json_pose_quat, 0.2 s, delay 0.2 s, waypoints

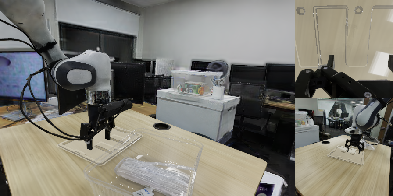R 506 -111 12, 0 0 -100, -99 -13 0, 88. Camera 148 -594 343, 78 58 -23, 60 -80 5
{"arm": {"position": [0.506, -0.111, 0.012], "rotation": [0.000, 0.751, -0.660, 0.000], "gripper": 0.088}}

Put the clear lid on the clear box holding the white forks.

{"arm": {"position": [0.507, -0.110, 0.011], "rotation": [-0.002, 0.749, -0.662, -0.001]}}
